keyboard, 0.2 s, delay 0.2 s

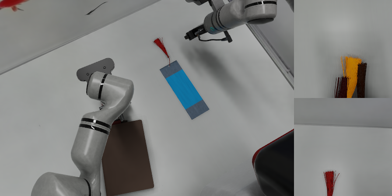R 145 694 417, -22 91 34, 84 0 55, 19. L -98 789 198, -5 99 13, 92 0 39, 21. Camera 806, 0 96 28, 100 0 0

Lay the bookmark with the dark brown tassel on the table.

L> a1 f2
